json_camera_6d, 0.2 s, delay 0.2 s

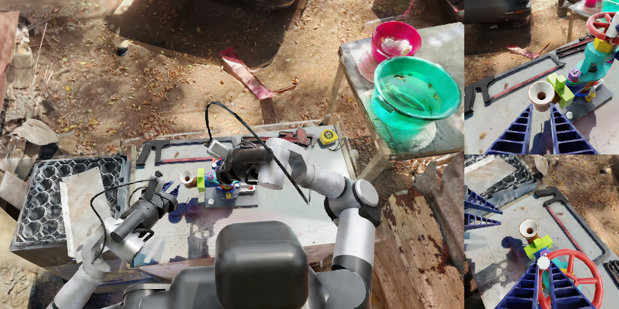R -56 39 984, -62 4 78, 44 -81 39, 14. L -194 101 1022, 39 -48 79, 90 39 -21, 25. Camera 1204, -2 -44 -90
{"right": {"position": [-0.056, 0.039, 0.984], "rotation": [-0.644, -0.590, -0.487, 0.444, -0.807, 0.390], "gripper": 0.014}, "left": {"position": [-0.194, 0.101, 1.022], "rotation": [0.209, -0.785, -0.583, 0.895, 0.394, -0.209], "gripper": 0.025}}

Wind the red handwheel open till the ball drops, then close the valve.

{"right": {"position": [-0.052, -0.001, 1.006], "rotation": [-0.644, -0.591, -0.486, 0.445, -0.806, 0.390], "gripper": 0.008}, "left": {"position": [-0.194, 0.101, 1.022], "rotation": [0.210, -0.786, -0.582, 0.895, 0.394, -0.209], "gripper": 0.025}}
